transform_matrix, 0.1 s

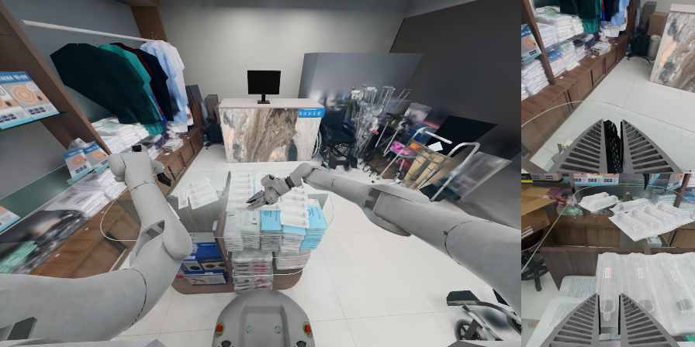R 553 82 22, -4 79 -62, 100 5 0, 25. L 680 569 165, 74 35 -57, 43 -90 0, 20. Base. Camera 56 24 632, 78 0 -62, 0 -100 1
right matrix: -0.032 0.999 -0.037 0.553 0.616 0.049 0.786 0.082 0.787 0.002 -0.617 0.022; gripper: 0.025
left matrix: 0.516 0.426 0.743 0.680 0.246 -0.904 0.348 0.569 0.820 0.003 -0.572 0.165; gripper: 0.020
base: 0.000 0.000 0.000

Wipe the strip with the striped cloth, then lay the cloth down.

right matrix: -0.032 0.999 -0.037 0.553 0.617 0.049 0.786 0.081 0.787 0.002 -0.617 0.022; gripper: 0.020
left matrix: 0.517 0.428 0.742 0.680 0.246 -0.904 0.350 0.569 0.820 0.001 -0.572 0.165; gripper: 0.015
